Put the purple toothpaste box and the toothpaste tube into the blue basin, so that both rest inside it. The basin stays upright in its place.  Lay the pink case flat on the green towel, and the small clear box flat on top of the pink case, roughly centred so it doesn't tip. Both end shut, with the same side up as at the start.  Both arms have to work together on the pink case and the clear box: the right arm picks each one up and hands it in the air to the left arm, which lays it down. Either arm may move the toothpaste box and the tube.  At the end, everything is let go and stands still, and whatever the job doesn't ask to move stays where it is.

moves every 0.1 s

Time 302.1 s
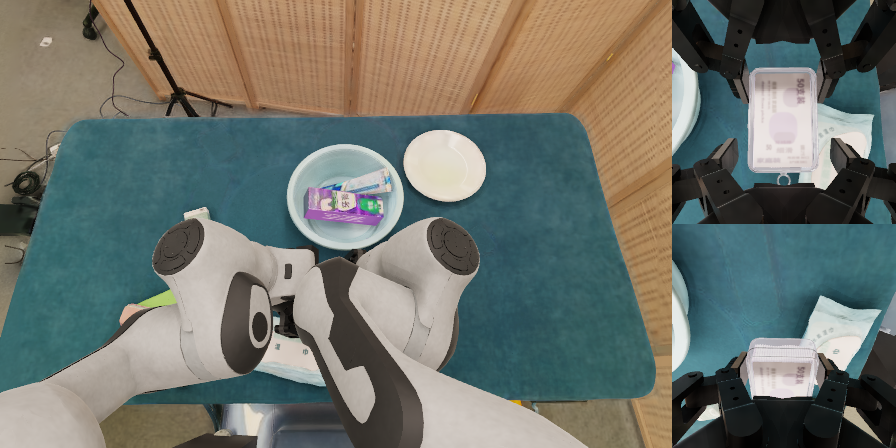C568 R497679283463593500499500400057e538547194 L485679282538593500500500400081e427546201

L501500500500500500460
L501500500500500500460
L501500500500500500460
L500500500500500500460
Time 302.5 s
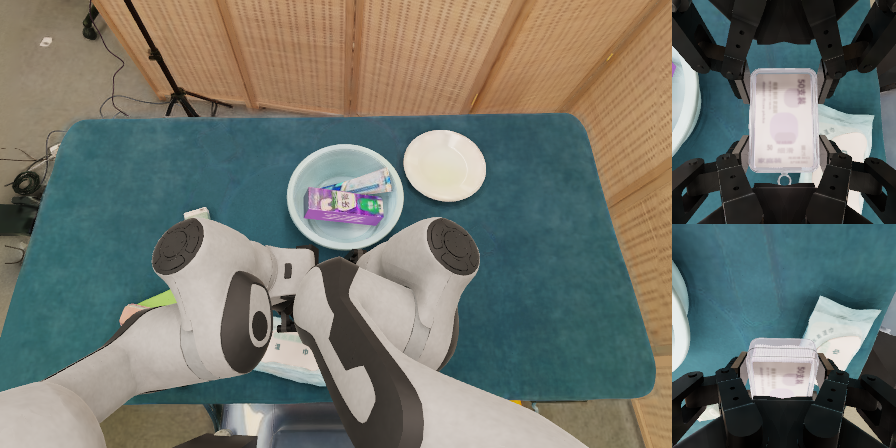C568 R497679283463593500499500400057e538547194 L485679282538593500500500400057e427546201

L500500500500500500460
L500500500500500500460
hold
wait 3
R499500500500499501528
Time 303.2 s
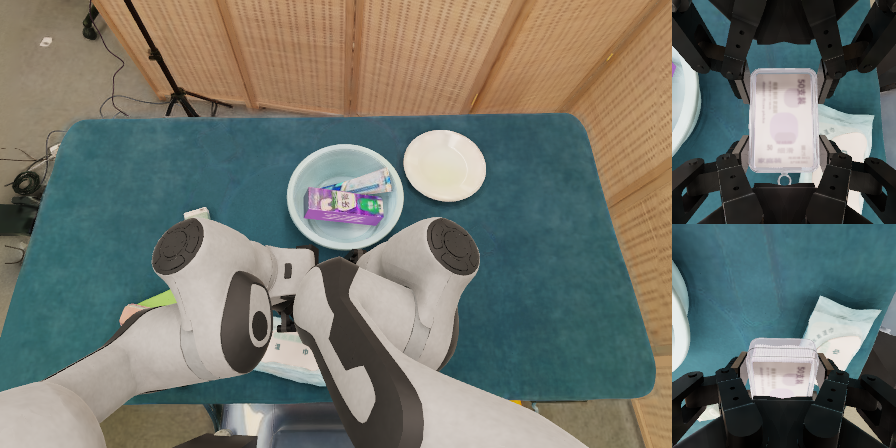C568 R497679283463593500499500400057e538547194 L485679282538593500500500400057e427546201

R499499500500499501528
R499499500500499500528
R501499500500500500521
R502500499500500500511
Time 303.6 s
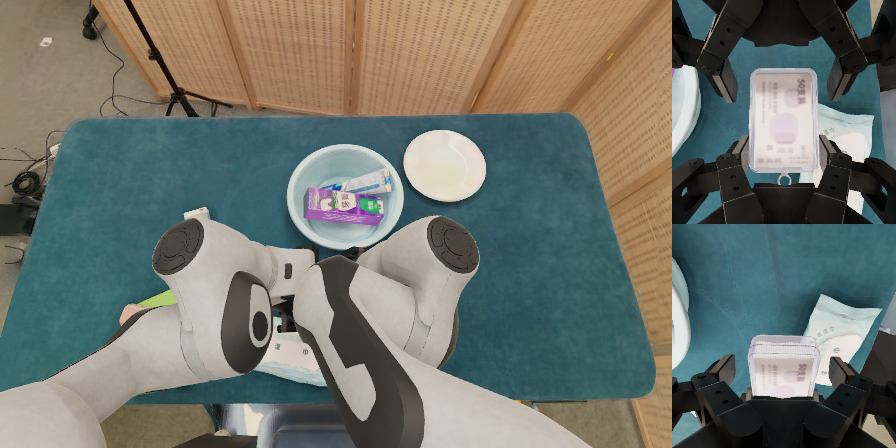C568 R497679283462593500500500400084e538547194 L485679282538593500500500400057e427546201

R501499499
R511492499
R522486499
R531479499 L492501499
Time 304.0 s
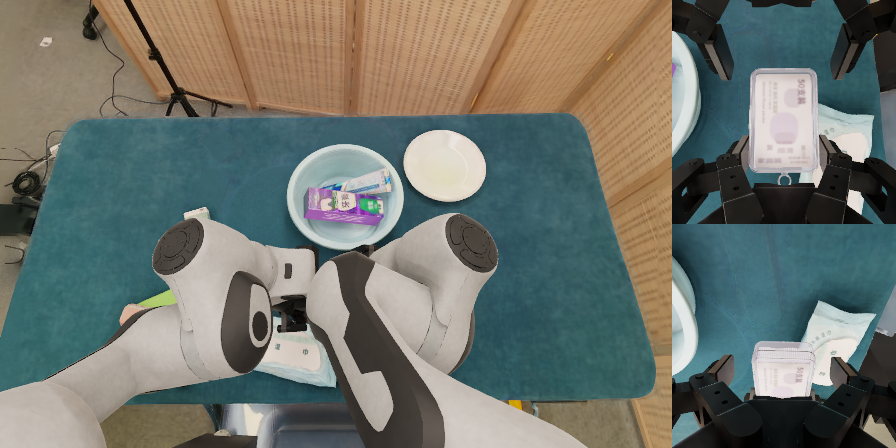C568 R502675283462593501500501400085e538547189 L485679282538593500500500400057e427546201

R531478499 L485502499
R528478499 L480502498
R525474499 L475501497
R521471499 L470501497500502500490
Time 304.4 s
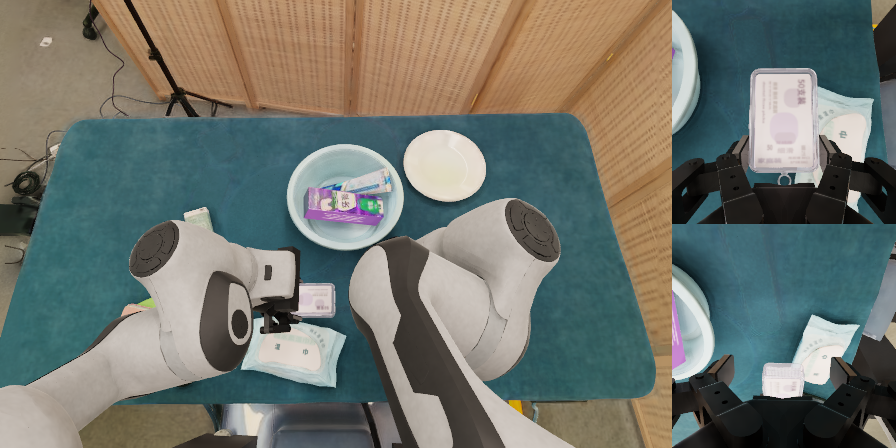C568 R513665283462593501500501400085e537548180 L476680282538593500500500400057e425546200

R518469499 L466503497
R513474499 L466502497500502500490
R509480499 L466503496500503500490
R506482499 L464503496500504500490
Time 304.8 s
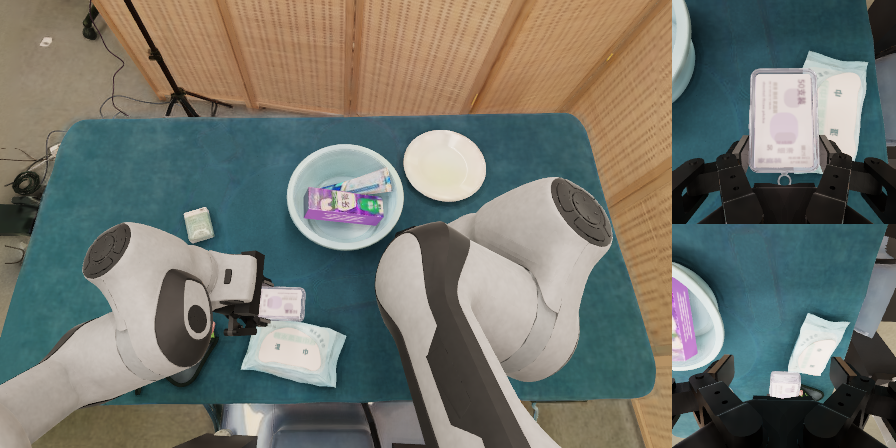C568 R517655283462593500500501400085e536549173 L462682281538593499496500400057e421546197

R504489499 L463503497500503500490
R503496499 L465503497500503500490
R501502500 L465503496500503500490
L464503496500503500490
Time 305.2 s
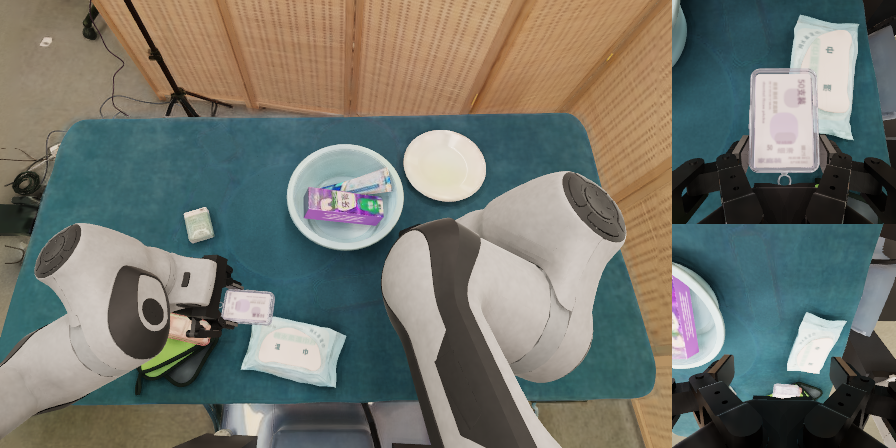C568 R518653283462593500500500400085e536549172 L447683280537593497492500400057e419546196

L464502496500503500490
L465503496500503500490
L465503497500504500490
L465503498500504500490
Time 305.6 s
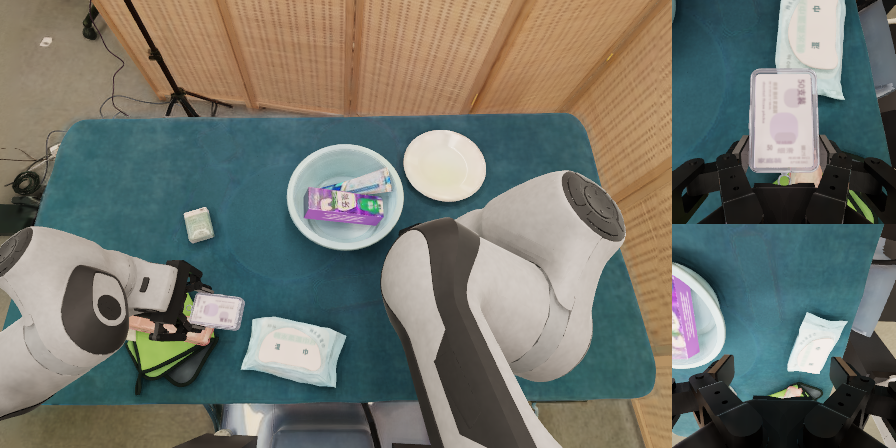C568 R518653283462593500500500400085e536549172 L432685279537593496487500401057e417546196

L465503498499503500490
L465504498500503500490
L464504497500503500490
L464504498500503500490
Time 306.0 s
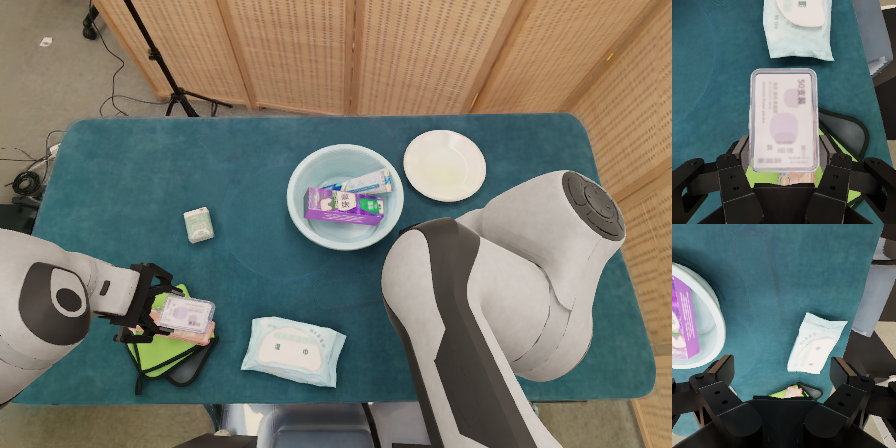C568 R518653283462593500500500400085e536549172 L417687278537593494483501401057e416547199

L465505498499503500490
L465507498500503500490
L471508498500503500490
L480513498
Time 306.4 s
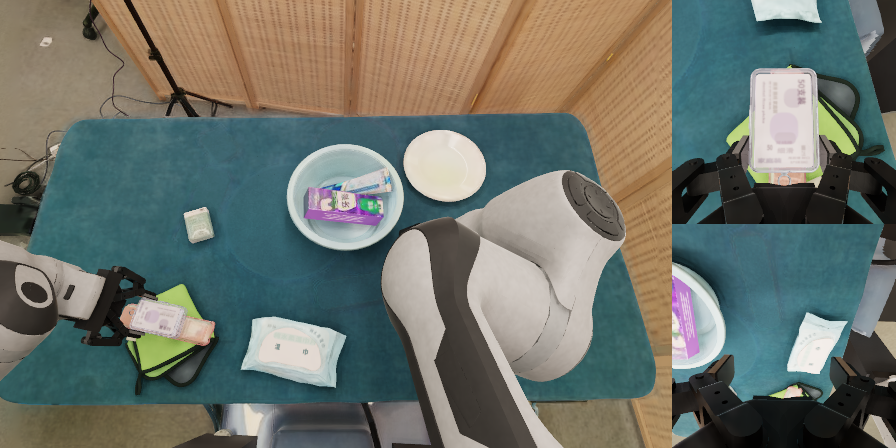C568 R518653283462593500500500400085e536549172 L404690277536593493480500402057e415547205

L488517500
L490519501500501500490
L494511501
L499507502
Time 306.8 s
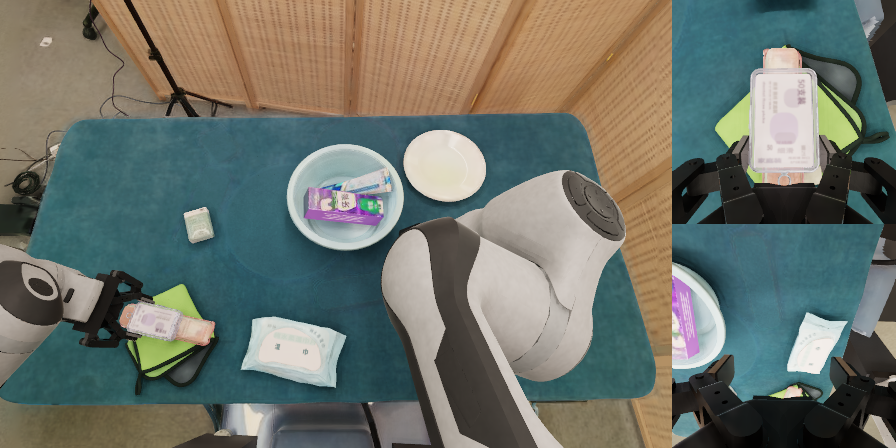C568 R518653283462593500500500400085e536549172 L401695277536593492478500402057e415548214

L501508501
L500512500
L500511501
L501506503
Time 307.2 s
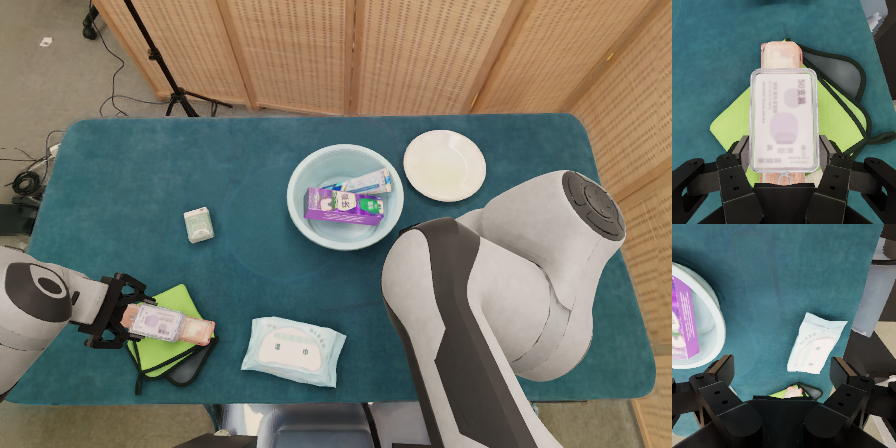C568 R518653283462593500500500400085e536549172 L401699277536593492478500402057e416549218

L501506502
L500507501
L500508501
L501504502
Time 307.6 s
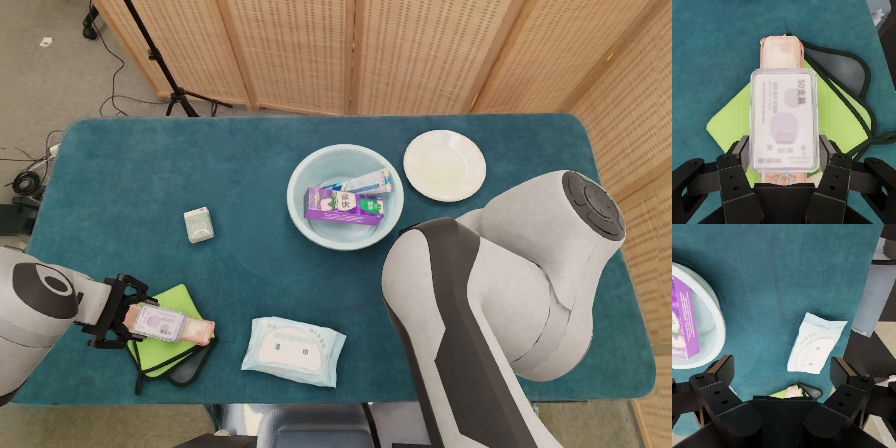C568 R518653283462593500500500400085e536549172 L400702277536593492478500402057e416550221

L501501501
hold
hold
L501500501500500499528
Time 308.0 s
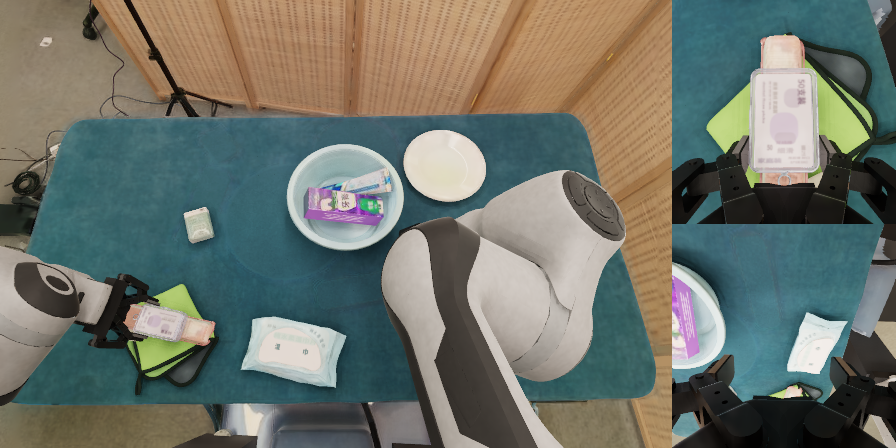C568 R518653283462593500500500400085e536549172 L401702277536593492478500402057e416550221

L501499501500500499528
L501499501500500500528
L500500500500500500521
L500499499500500500512
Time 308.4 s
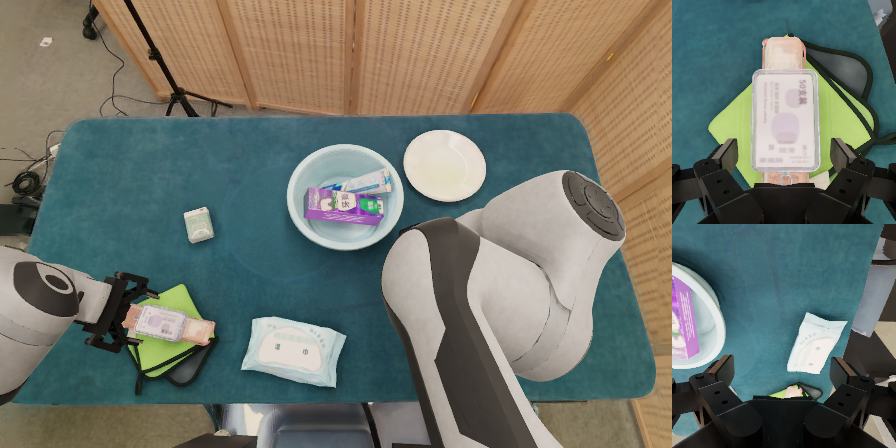C568 R518653283462593500500500400085e536549172 L401702277537593492478500402081e416550221

L500498499
L500488500
L500479500
L497465500
